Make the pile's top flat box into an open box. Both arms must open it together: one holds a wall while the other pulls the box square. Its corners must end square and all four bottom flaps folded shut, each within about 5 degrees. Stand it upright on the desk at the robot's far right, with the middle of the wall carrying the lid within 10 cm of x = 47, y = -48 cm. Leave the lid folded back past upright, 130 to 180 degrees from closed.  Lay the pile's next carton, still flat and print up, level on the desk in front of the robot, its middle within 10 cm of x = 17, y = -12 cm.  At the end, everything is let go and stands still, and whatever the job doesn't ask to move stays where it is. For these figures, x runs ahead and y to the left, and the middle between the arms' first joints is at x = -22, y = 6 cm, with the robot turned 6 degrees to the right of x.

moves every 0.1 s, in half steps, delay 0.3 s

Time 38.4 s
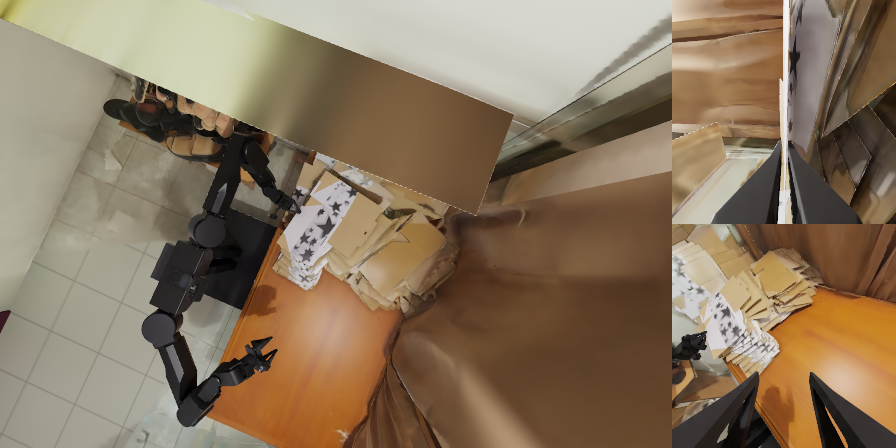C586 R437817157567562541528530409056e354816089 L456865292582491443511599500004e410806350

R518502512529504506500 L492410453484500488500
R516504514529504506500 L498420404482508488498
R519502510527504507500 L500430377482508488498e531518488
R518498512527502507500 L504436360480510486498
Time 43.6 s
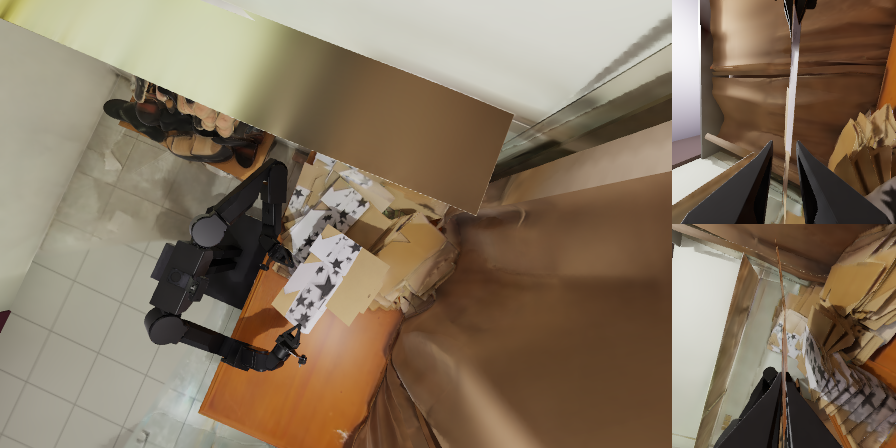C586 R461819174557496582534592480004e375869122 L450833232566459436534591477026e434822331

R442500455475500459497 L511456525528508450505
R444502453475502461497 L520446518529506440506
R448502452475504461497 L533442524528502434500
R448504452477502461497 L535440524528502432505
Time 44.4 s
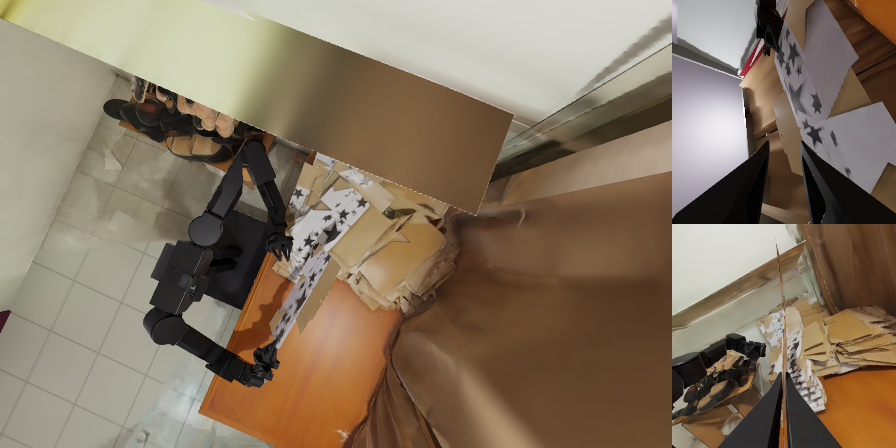C586 R439816160551493586580540456003e357871113 L445821237524466409578562497035e415805347

R455504445477504463497 L538436525524500434500
R453504448479504462497 L538434525524500434506
R453502448479504462497e458482473 L535430524522502437500
R458500453482504470497e460480473 L535430522520502437505
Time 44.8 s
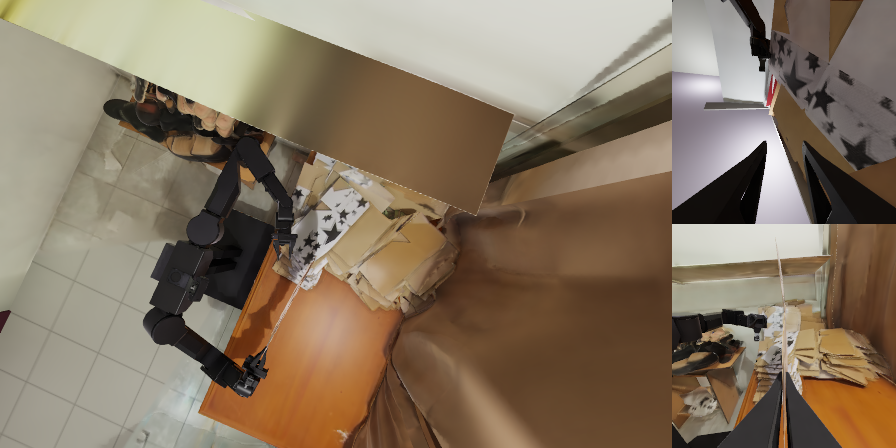C586 R428816152548494588588504452003e351871110 L446809239501479402598520497041e410802349

R466506454483506478497 L532430516518504439500
R480502470492502485497 L530444514513502456500
R492500481498502496497 L528456513507498473500
R496502486 L524484511504496487500
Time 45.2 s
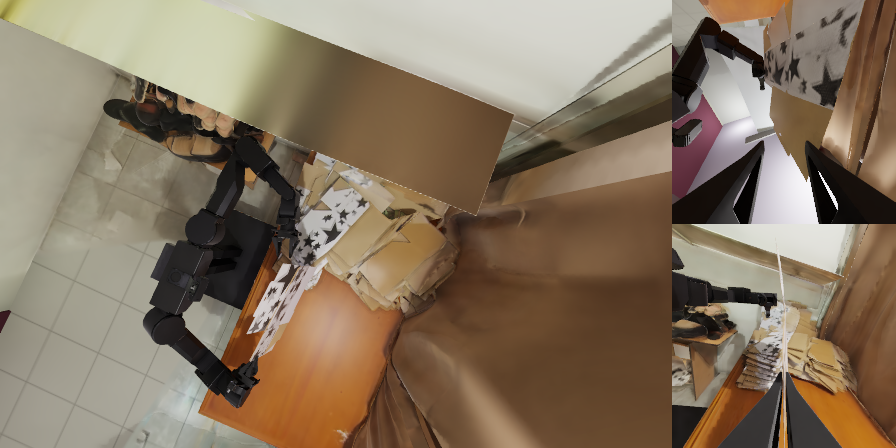C586 R419815145546496589585472454003e346868107 L448798242489499401596474489047e409801349

R495502491 L519490508
R497500492 L517498506
R497500492 L515498504
R497500492 L515498504
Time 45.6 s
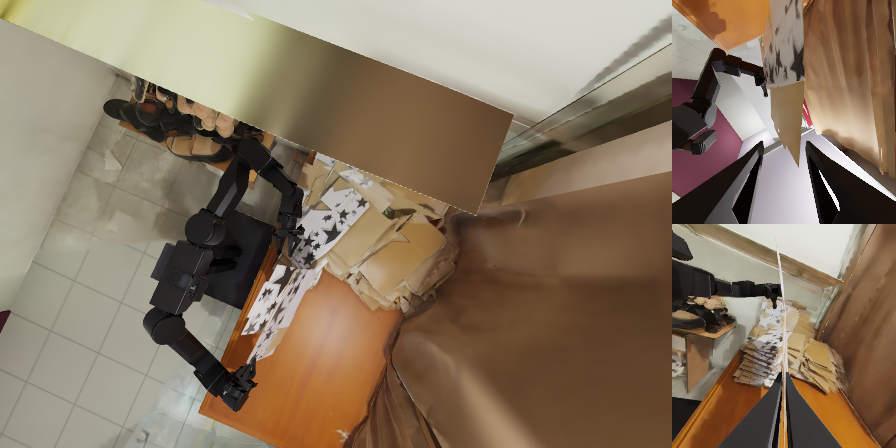C586 R418816143546496589583467455004e345867106 L450791243487507401589458485047e412800348

R497500492 L511498505
R497500492 L506500503
R499500494 L504500501
hold
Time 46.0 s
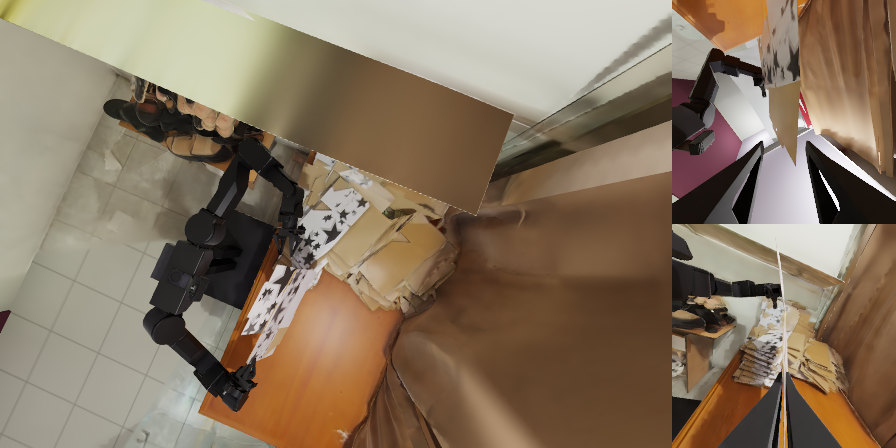C586 R418816143546496589583467455004e345867106 L451791244488507401590458486047e412800348

hold
hold
hold
L505500489504508499500
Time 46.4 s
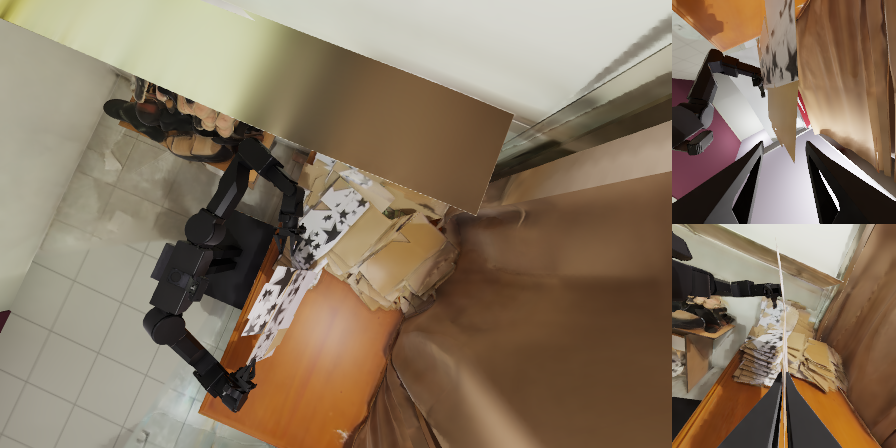C586 R418815142547496588583467455004e344867106 L452791244489507401590458487047e413800347

L508498481508516497500
L517488460511528495488
L522484449515538490488
L520484437509528493484
L510492436506514497492
L492502457504506499488
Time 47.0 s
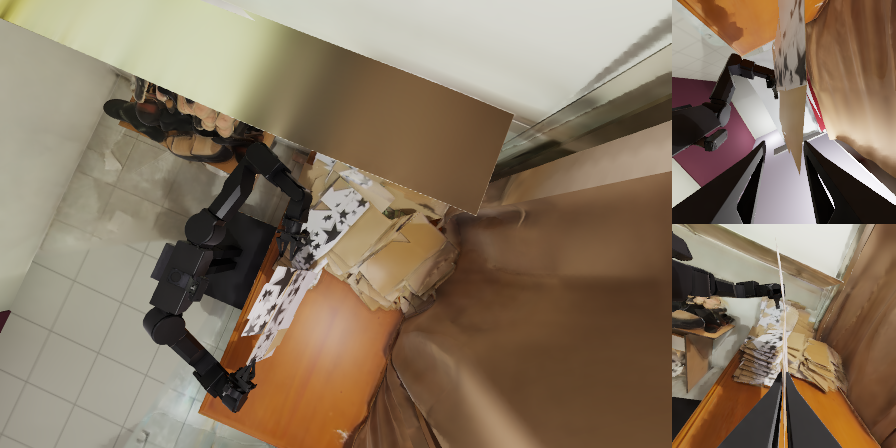C586 R418815142547496588583467454004e344867106 L451792241475514404586458472043e420799343

L490502467502504500492
L487508479502504500484
L489506489500502500489
R494502499502502500497 L491508493500500500488
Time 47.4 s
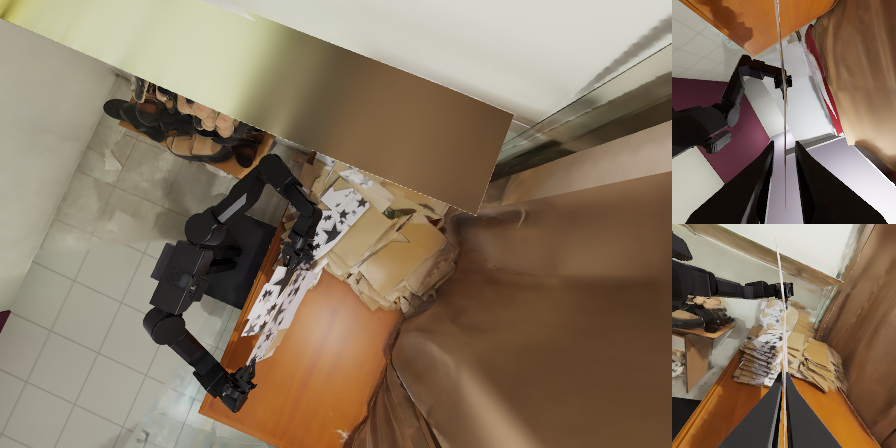C586 R418815142547496588583467454004e344867106 L452790229462520410579456457023e433795330

R490504497502504498497 L489508489500500502495
R481508496500506498509 L491508479500496502500
R477508495499508496500e467514506 L492506471498492500500
R476510501499510496514 L494508467496490501500
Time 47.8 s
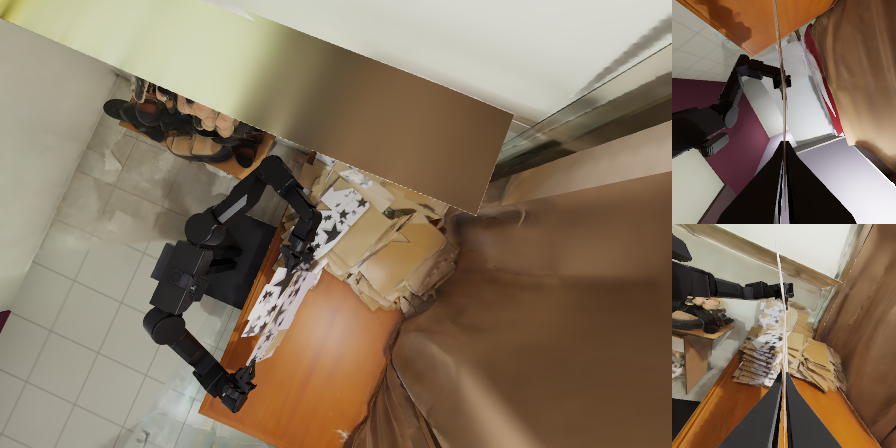C586 R417816141548495588582468453004e343868106 L452790225462520410579456457002e435795329

R477510507498510498500 L493508463496492502498
R482508516498508496500 L491512465497494504498
R488508518499508496496 L487516461496494502498
R495506523501506494500 L483516462498494502498
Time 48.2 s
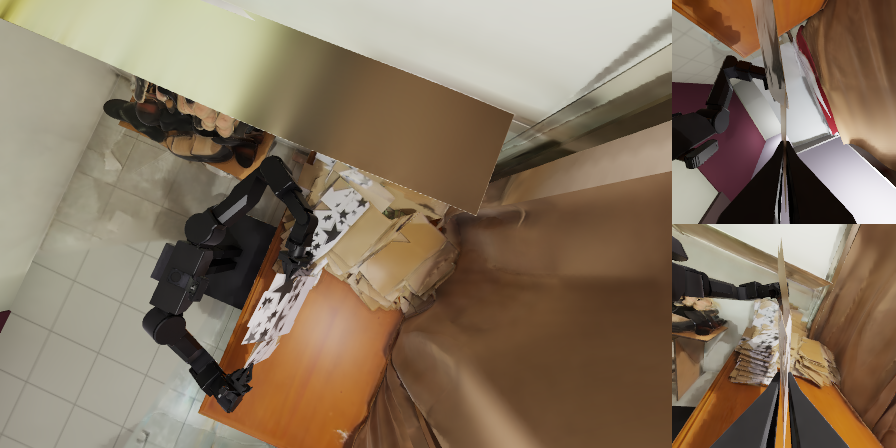C586 R414817138553492584579468448009e338870107 L452789220468519407580454463002e435795328

R497506527501506494504 L483518462499496504498
R502502532501506494507 L481516460496496502498
R507502535501506494505 L480518456498496502498
R514500528501504494507 L477518461498496502498
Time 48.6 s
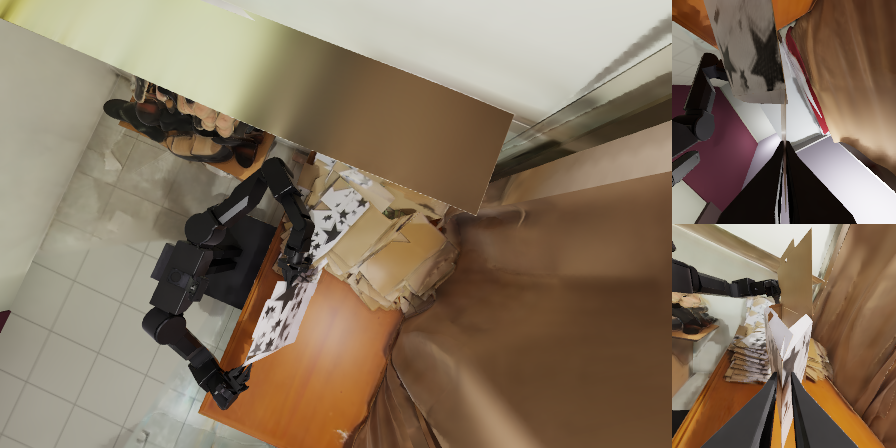C586 R412819138560492580574468441016e335875111 L453789214476515404583453471002e437795327

R519496524501504494506 L479516460498496502498
R524492513501504494508 L479520460499496504498
R525486505499500494505 L479518458498496502498
R527482492 L479518462498498502498
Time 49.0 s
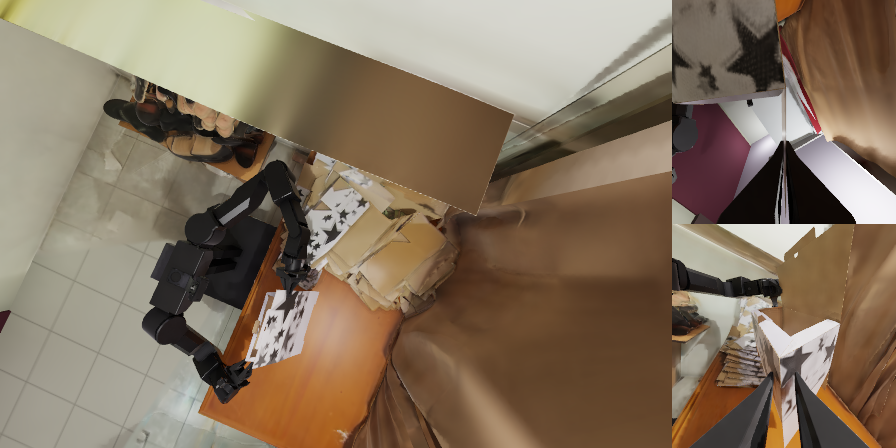C586 R415820141564490576570467436025e339880117 L453789205484511402585452481002e439796323

R528482486 L482518466498498502498
R517492488 L481520476
R505496489 L478520485
R488502483492498501500 L478516487508504503498
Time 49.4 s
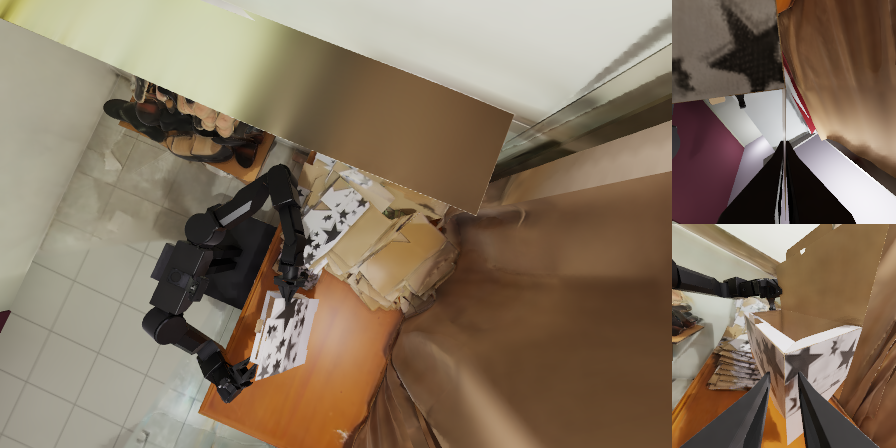C586 R418819141565488575568466435030e342880118 L453789198490507401586451488002e442796320

R479506476487498506500 L480516484512502502498
R479514476476498517508 L481506474520502499498
R484522484467496524508 L482496466528502494498
R491526493461494527510 L484486456531500490498
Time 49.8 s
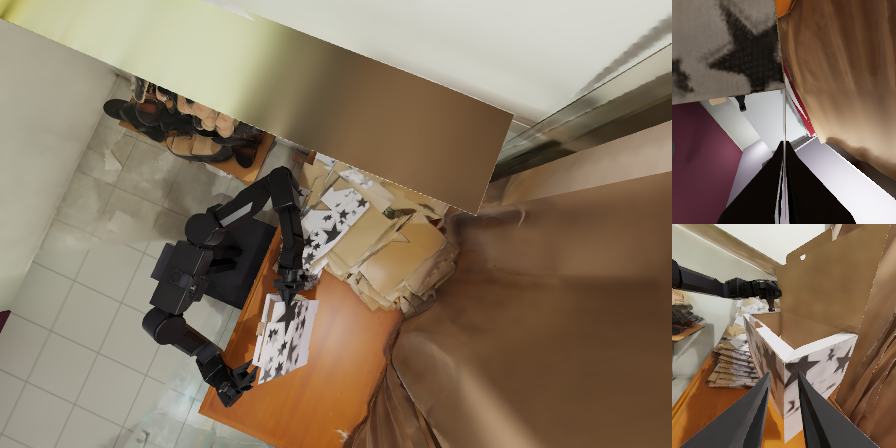C586 R417818137564489576568464437031e341877114 L453791195492510401587452488002e444795317

R498524498461492525506 L496492454533496494498
R510530519461490523509 L498498454533496494498
R523540537461490525506e511420456 L498500450533496494498
R531538556461488523508e529422462 L498502450533496494498
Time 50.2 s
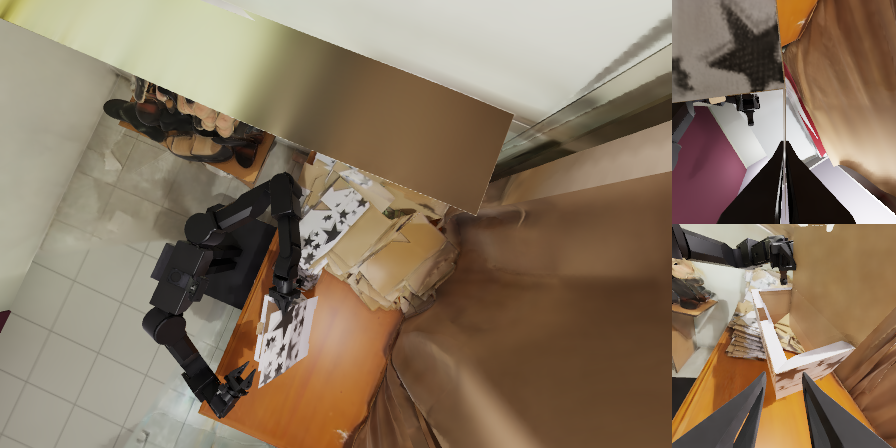C586 R413824133562517577576463447041e332864102 L449792188493531405585453478002e446788309

R527536557458486521505 L500504450531496492498
R521518552469486512505 L501502464522496495498
R515510542481490506500e532452484 L503502475516498498498
R510502529490494501500e517466490 L505502491508498501498
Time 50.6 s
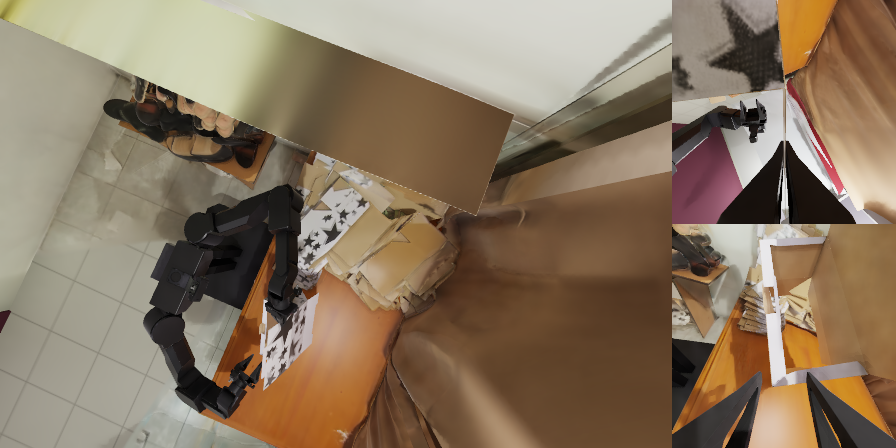C586 R418832139551547572586467460051e334850094 L448793178497554416584455468002e448777295

R498498512490496501500 L508496497
R497492504
R499492506
R499494508
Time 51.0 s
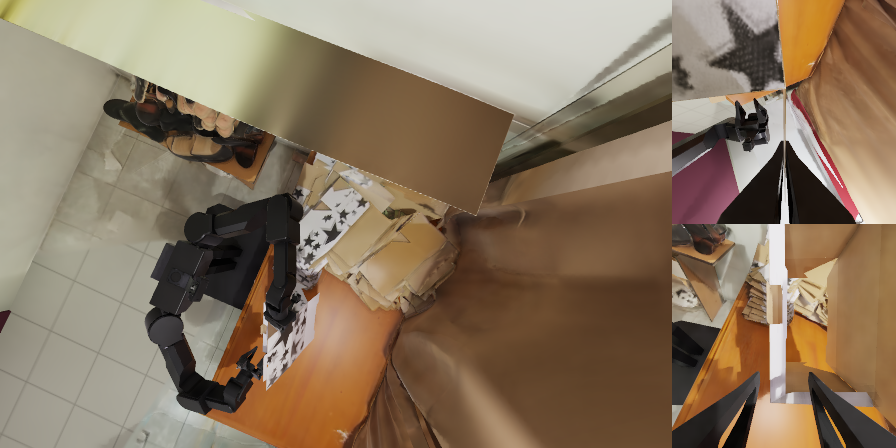C586 R421835144545557568589468468054e339842091 L448794174499562422583457464002e448772288

R499494508
R501494506
R500498502
hold
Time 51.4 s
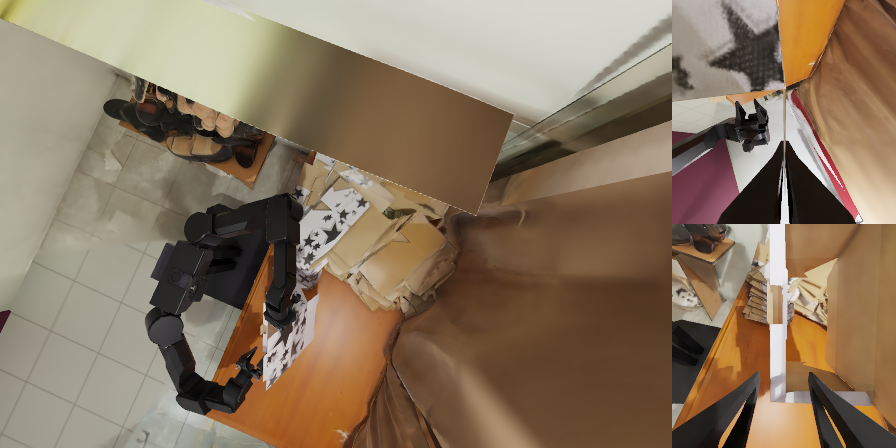C586 R421835145545558568589467469054e339842091 L448793174499562422583457464002e448771288

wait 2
R501510510
R503520520502502498500
R511534537504502499496
R517548556e519546520
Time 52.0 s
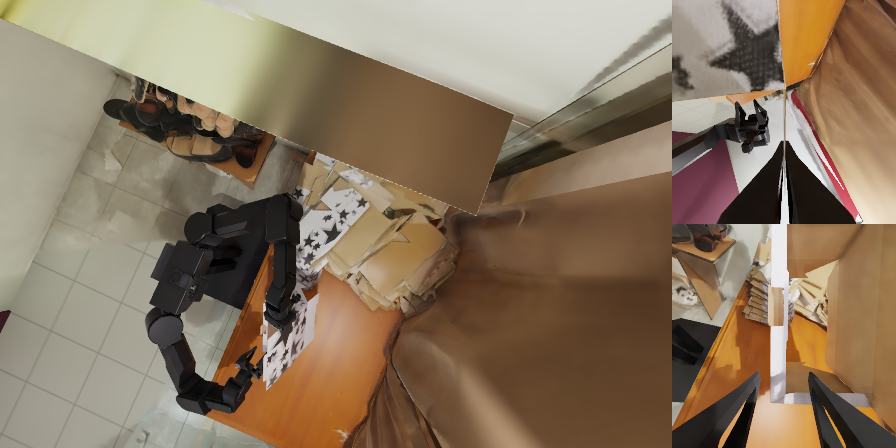C586 R421834145545559567589467469054e340842091 L448793174499562422583457464002e448771288

R524550561504498501491e529544523
R521550556502498502494
R516538544504496501484
R510526533506496503488
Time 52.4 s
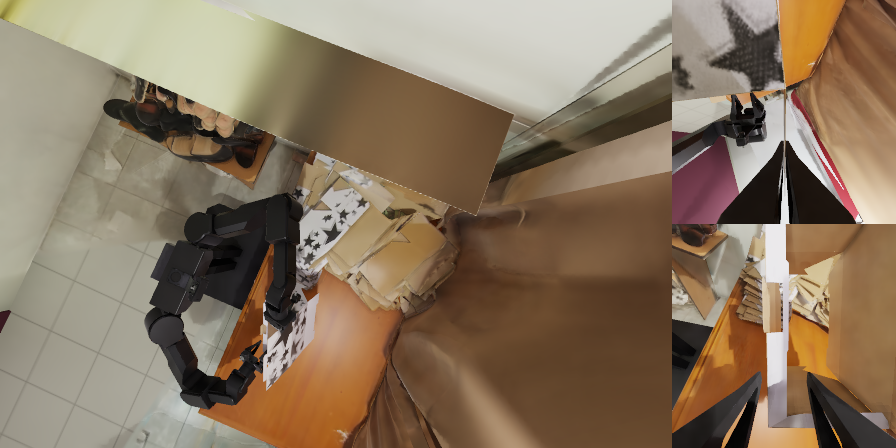C586 R424840151548558565588465467049e342847094 L448793174499562422583457464002e448771288

R504516514502500502471 L500500500500500500509
R501514510502500504478
R499510508504498503486
R499510508504498501486
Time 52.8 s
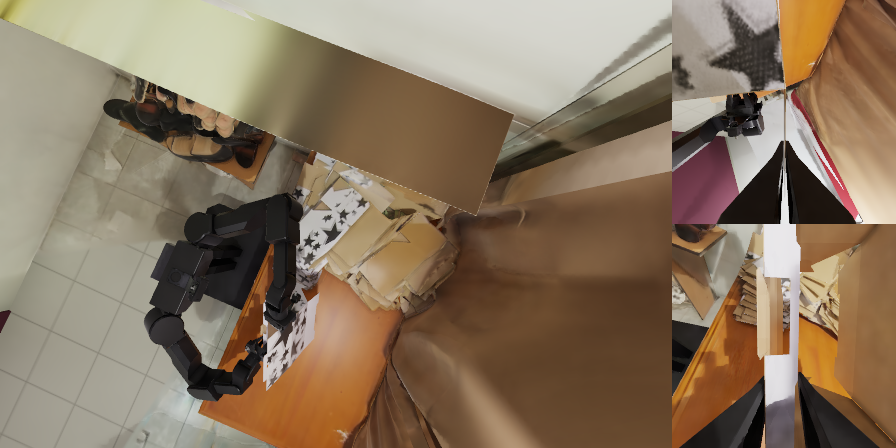C586 R427845157548558566588465468027e346852097 L448793174499562422583457465002e448771288

R501510506504500501486
R501510508 L504500498501496508514
R501508504 L508498497502492516506
L525496493506478531500
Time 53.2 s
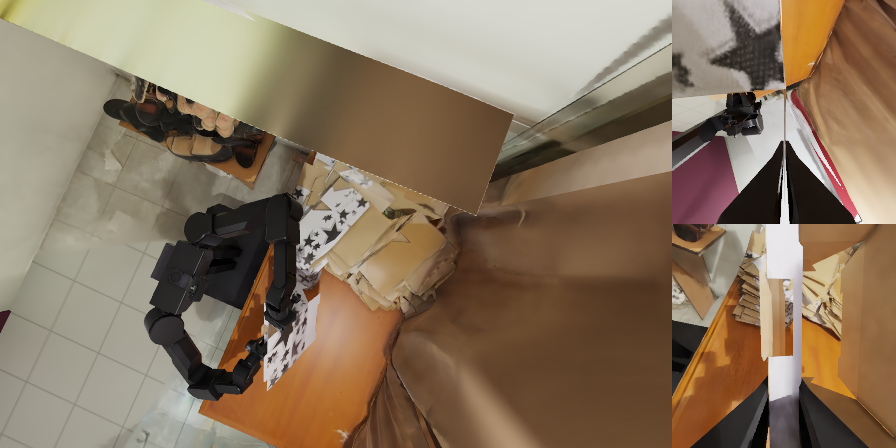C586 R428845157548558566588465467023e346852097 L448793174499562422583457465002e447771288

L539496489508468547500
L547496486509466551500
L549500488509464555500
L553508491509464557500
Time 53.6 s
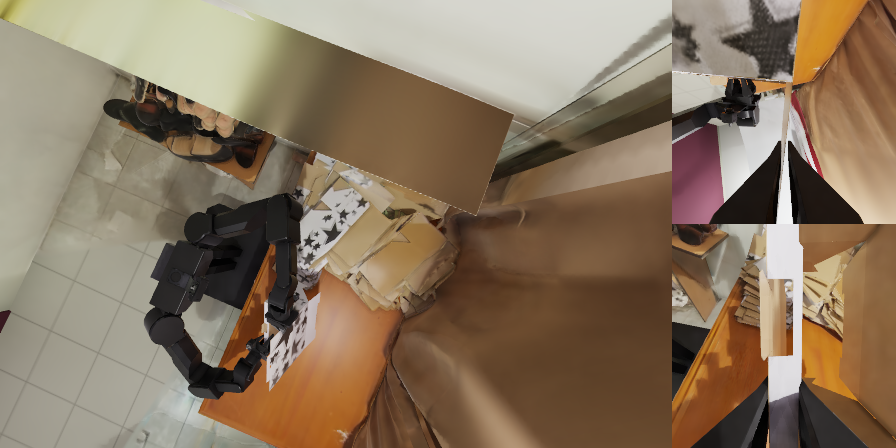C586 R427847158547558567588466467023e347853097 L449792174495563423591471470007e447771287

L552516493510464559500
L550526498510464559500
L548538500512464561500
L542542501511466557505
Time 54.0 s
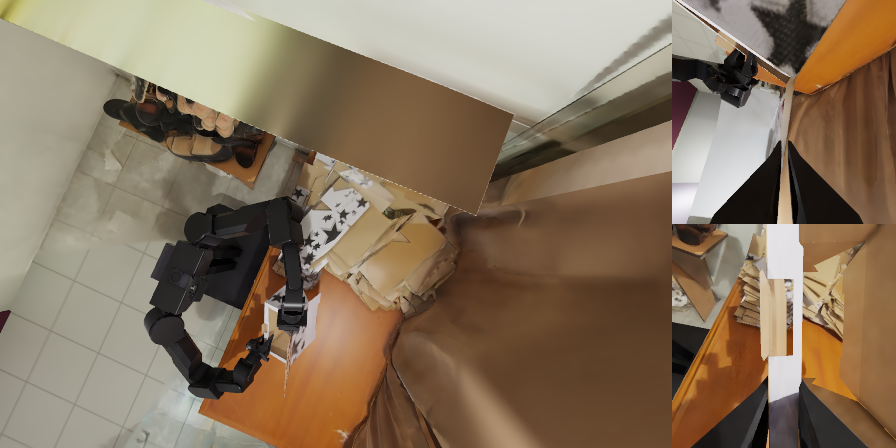C586 R427847158547558567588466467023e346853097 L458790172486564424598518497007e448771284

L538540501511470553505
L528526513507480537515
L527512521505488520512
L527480551503494510509e488488532
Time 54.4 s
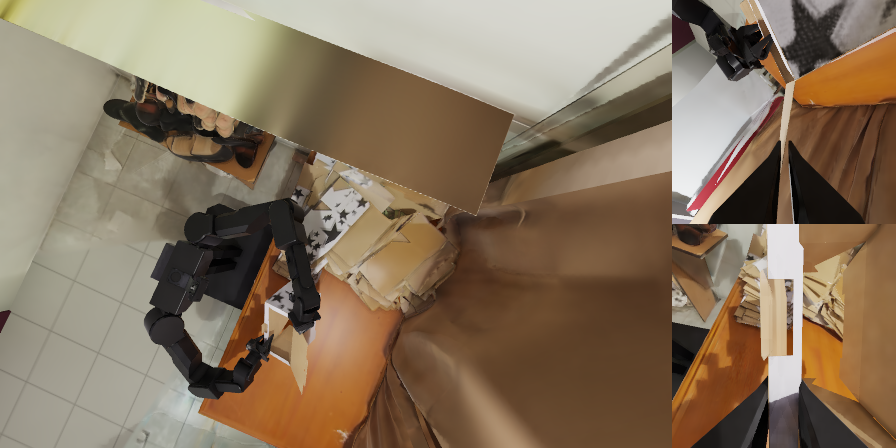C586 R427847158547558567588466467023e346854098 L466792173479561424580556523009e449772283

L538452578501496504500e478480551
R497486494510498501490 L553444580492494501500
R492474487522496499490 L552450562484496504500
R490460469536496499490 L548490532481502510494
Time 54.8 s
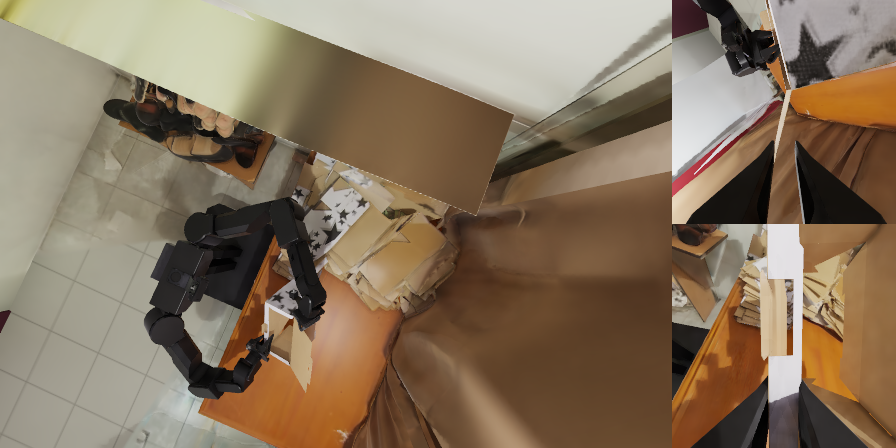C586 R427847158547558567588466467023e346854098 L468793179473562426569566530023e449773285

R490456453545498502490 L552512512476502515494
R490454441547502504490 L561538506478502521491
R491452443549500502490 L564540508478502521495
R489454447547500502490 L553530501474502517493
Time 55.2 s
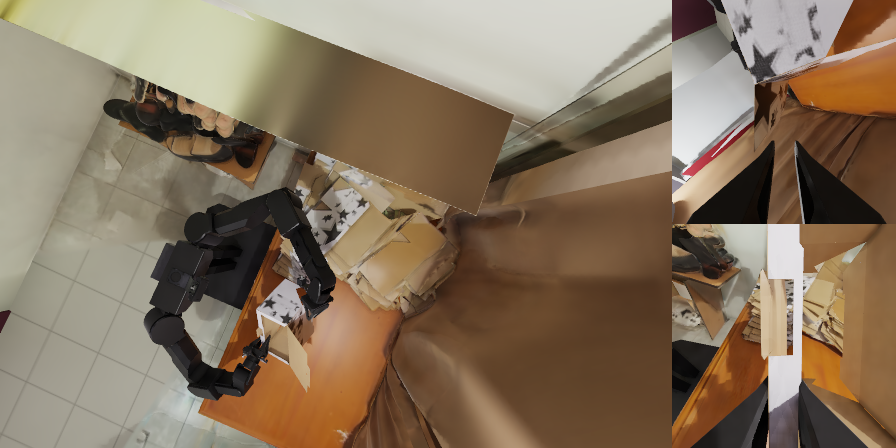C586 R425839158543541581590471467023e345854098 L476783188471552420568570521020e448774292

R491452447547500504490 L538528495476502517500
R487452447547498502490 L507538477478504517500
R487452447549498502490 L483540462478506517500
R490464457541498503490 L460542455478510517500
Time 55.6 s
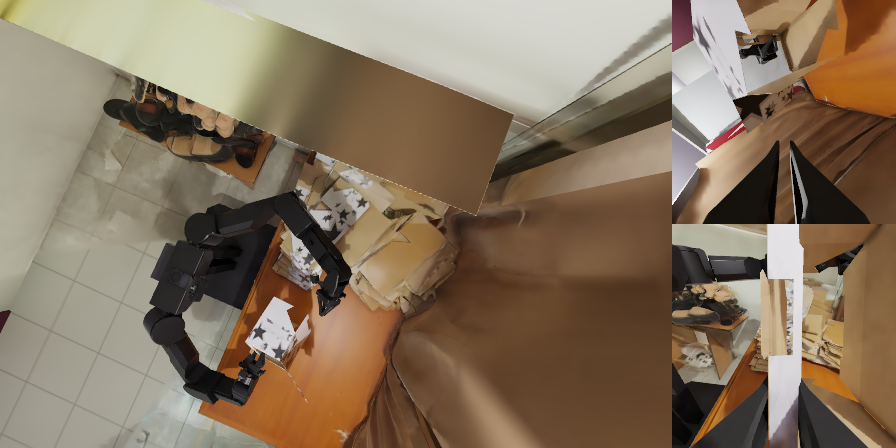C586 R422827150539508592591485462022e340855097 L485788190463534413560580506010e452784290

R493472463531500502490 L445542451480514515500e514544480
R495482474516500502490 L441542449480516515500e513542476
R498496484506502501490e489488493 L445544451483512512500
R501502490 L457546463490510513490
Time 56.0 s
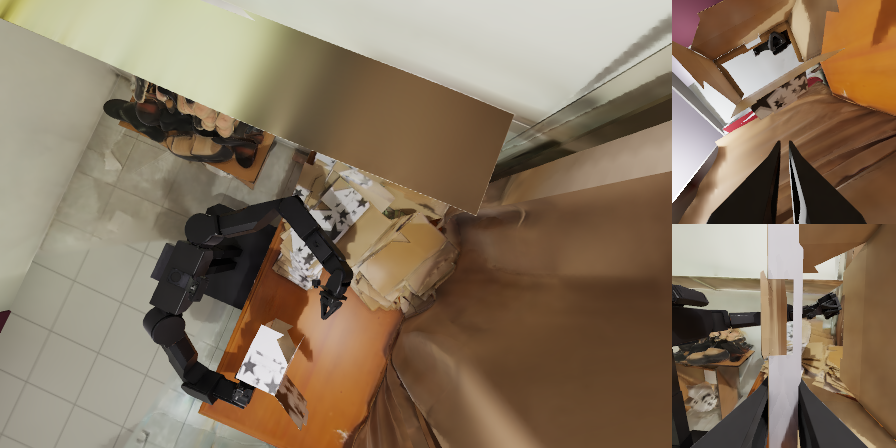C586 R419816143535477591593497463022e337856097 L485791185460514409552585490009e455793289

R501508494497502504490 L462538475493510509490
R501506496 L476520485495506505500
R499506496 L481514490499506504500
R499502496 L485512492500506502500
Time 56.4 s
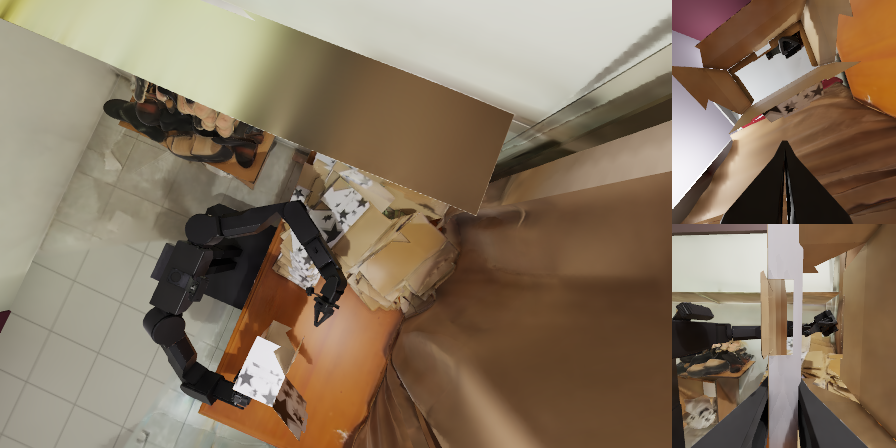C586 R419814141535470589593499463022e337856097 L478796178455501410546586478000e457799285

L485512492
L487512492
L489512493
L489510495
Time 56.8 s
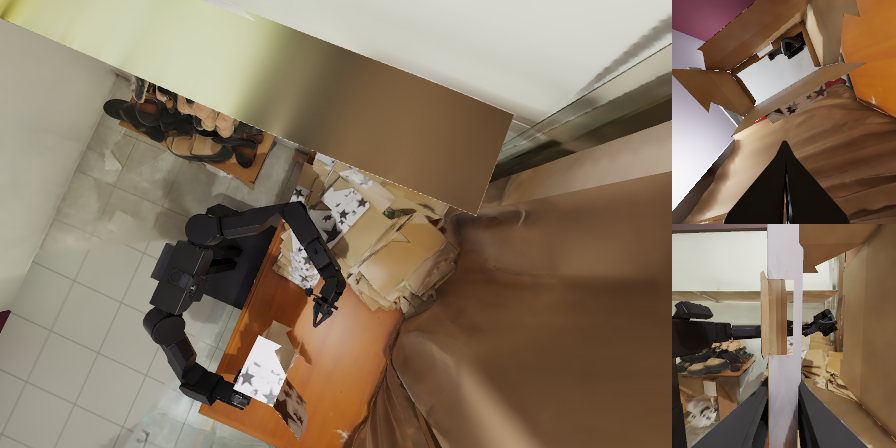C586 R419815140536472589593499463022e336855097 L477797177455499411545586476000e457800285

L492506497
L494502499
hold
hold
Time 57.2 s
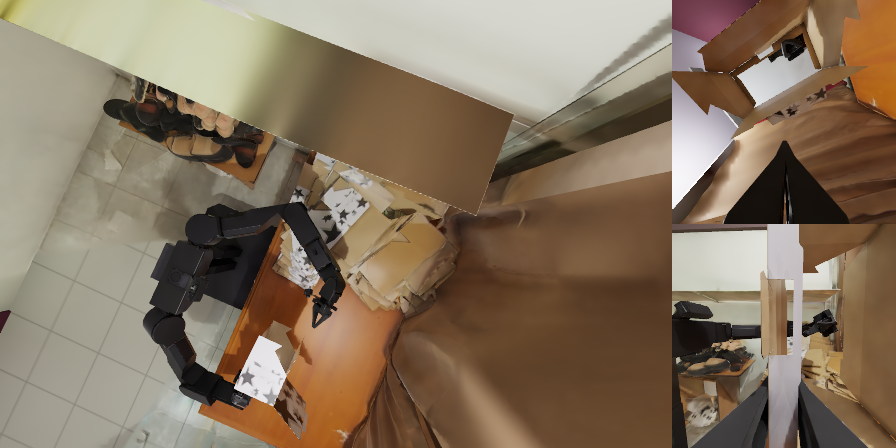C586 R419815140536472589593499463022e336855097 L476798176453499411544586476000e457801284

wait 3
L500498482
L500496466
L499490428500504500500
L510486406502502498500
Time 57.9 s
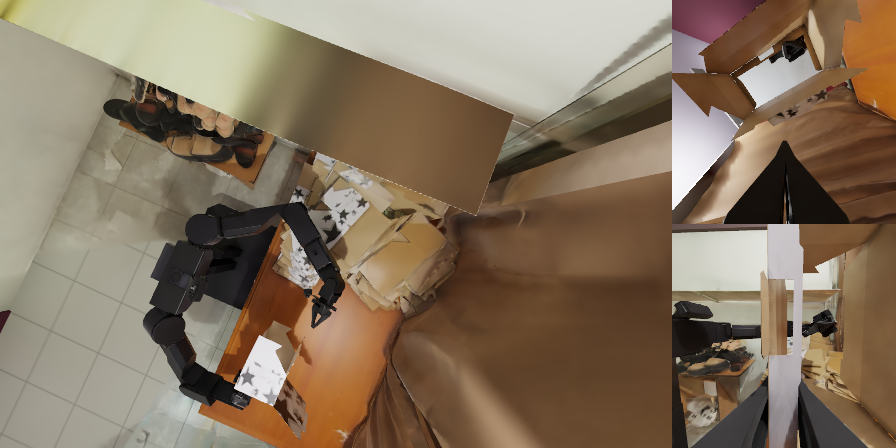C586 R419815140536472589593500463022e336855097 L476798176453498412544587475000e457802284

L496480404
L478478420500498498500
L440476455
L418478476499496496500
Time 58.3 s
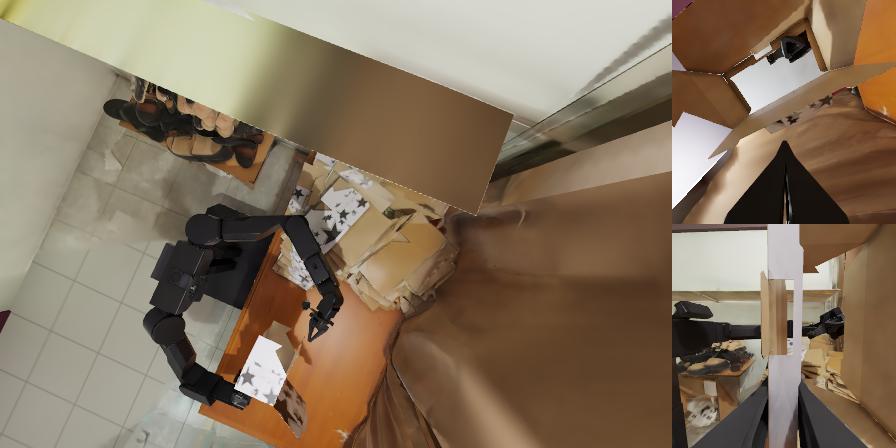C586 R419815140536472589593500463022e336855097 L471799160448498414541587473000e459801271

L379484497501504494500
L372488506503506494500e494458533
L401474533499508494500e492456545
L428458555499508494500
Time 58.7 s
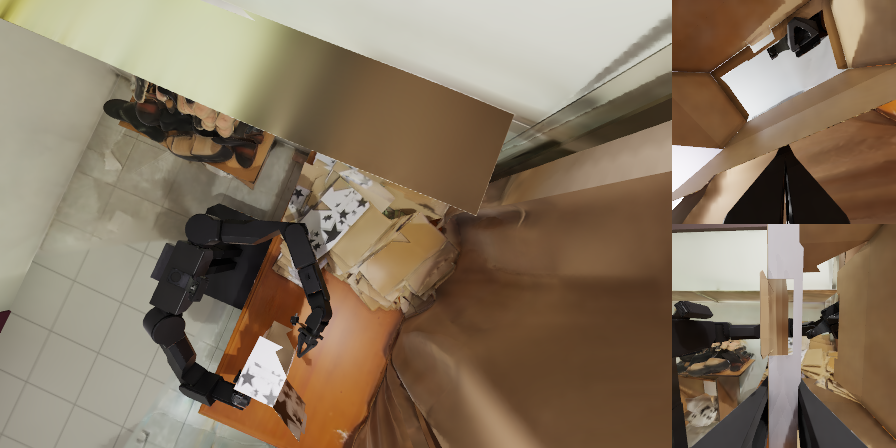C586 R419815140536472589593499463022e336855097 L460795150452496413541587473000e458799265

L482438581496498497500
L509422600494496499500
L517412603492496499500
L513408599490498497500
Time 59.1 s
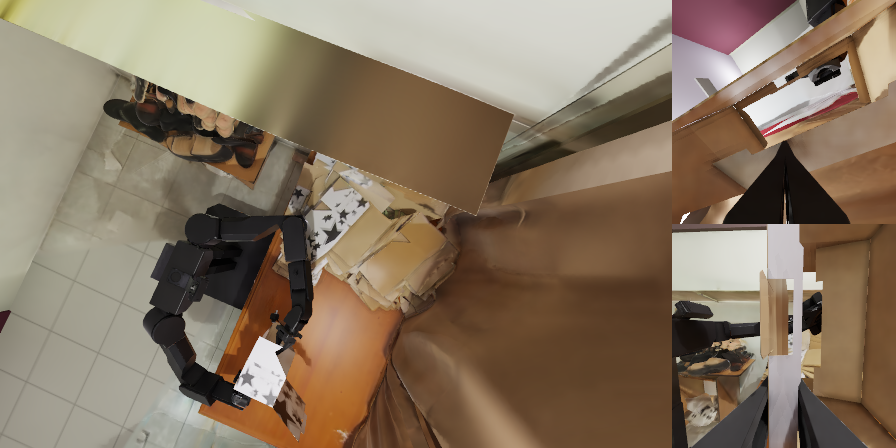C586 R418815140536472589593499463022e336855097 L442792155448497415541587471000e457794273

L508400580490498499500
L510394561490496499500
L498396516490498497500
L492404483490496497500
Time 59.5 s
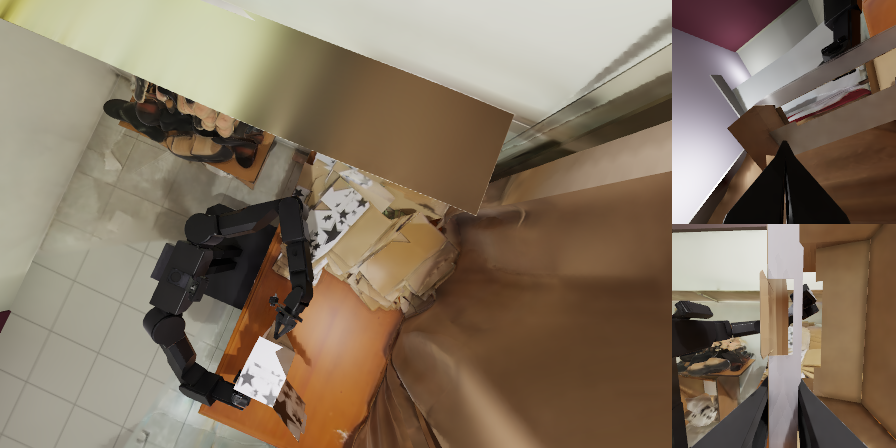C586 R418815140536472589593499463022e336855097 L444777173448491415538587468000e454789289

L485452445496496499500
L475490427
L475542427506498497500
L484574436509496495500e508500449
